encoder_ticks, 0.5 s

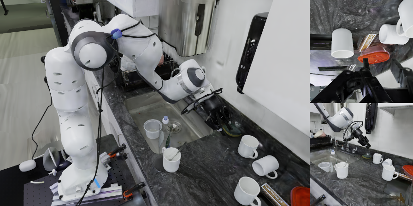R joints -3 4 -5 -127 -67 134 119, 576 -206 334, 22 -71 -67, 97 21 10, 36. Camera 17 -608 949, 36 71 -61, 89 -45 1
2011,2098,1991,601,1291,3567,3402,36

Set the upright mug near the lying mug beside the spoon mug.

2025,2291,1941,741,1129,3702,3372,36
